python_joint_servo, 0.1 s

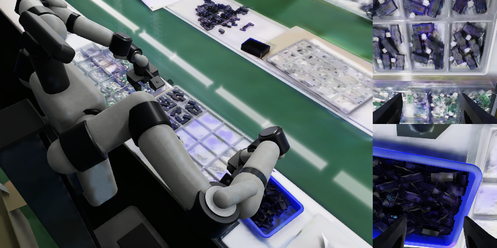R joints -15 80 -17 -119 -56 -71 -51, 336 -314 111, 0 -1 -100, -8 100 -1, 55. L joints -55 73 -72 -136 -7 54 -58, 335 202 148, 4 2 -100, -100 0 -4, 56. Camera -160 -621 981, 44 51 -74, 76 -65 0
right.servo_j([-0.265, 1.393, -0.300, -2.070, -0.969, -1.243, -0.891])
right.gripper.move(0.055)
left.servo_j([-0.952, 1.277, -1.262, -2.376, -0.120, 0.934, -1.010])
left.gripper.move(0.056)

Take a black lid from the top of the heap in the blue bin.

right.servo_j([-0.245, 1.393, -0.297, -2.083, -0.988, -1.231, -0.884])
right.gripper.move(0.044)
left.servo_j([-0.938, 1.244, -1.228, -2.277, -0.134, 0.861, -1.049])
left.gripper.move(0.027)
